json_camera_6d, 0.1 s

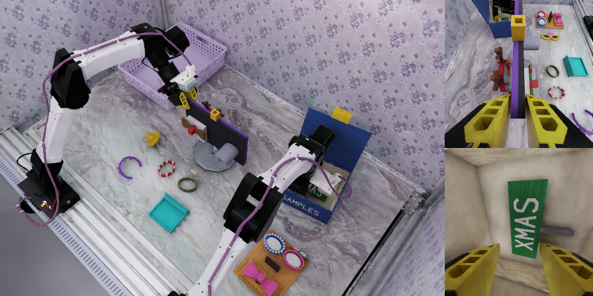R 250 99 1174, 15 39 91, -49 83 -27, 58. L -101 -135 1162, 53 79 32, -65 62 -45, 18. Camera 1057, -1 -57 -82
{"right": {"position": [0.250, 0.099, 1.174], "rotation": [0.856, 0.406, -0.321, -0.494, 0.825, -0.273], "gripper": 0.058}, "left": {"position": [-0.101, -0.135, 1.162], "rotation": [0.549, -0.031, -0.835, -0.647, 0.617, -0.448], "gripper": 0.018}}

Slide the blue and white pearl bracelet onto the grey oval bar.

{"right": {"position": [0.242, 0.085, 1.129], "rotation": [0.895, 0.333, -0.296, -0.427, 0.833, -0.351], "gripper": 0.059}, "left": {"position": [-0.100, -0.135, 1.162], "rotation": [0.549, -0.031, -0.835, -0.647, 0.617, -0.448], "gripper": 0.018}}
